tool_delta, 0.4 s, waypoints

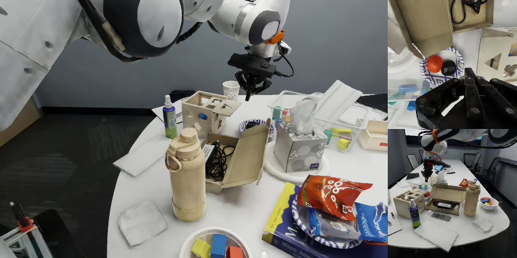R 183 351 765, -10 98 18, -83 -18 52, 0. Camera 547, -2 53 85, 100 4 0

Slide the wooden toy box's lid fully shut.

R485500507496500498499
